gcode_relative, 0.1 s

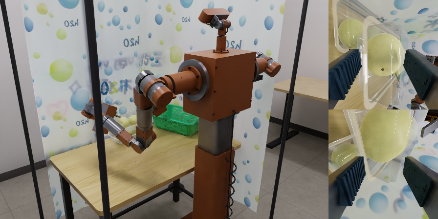R 581 24 173, 29 83 -48, -2 51 86, 46. L 569 205 173, 39 -79 -47, 5 -50 87, 52. Camera -779 960 802, 72 -60 -34, -64 -77 0

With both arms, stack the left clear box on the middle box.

T1 G91 G1 X19.9 Y-0.8 Z-3.0 A0.0 B0.0 C0.0 S41.4
T2 G91 G1 X18.7 Y-1.4 Z-2.8 A0.1 B-0.1 C0.5 S47.2
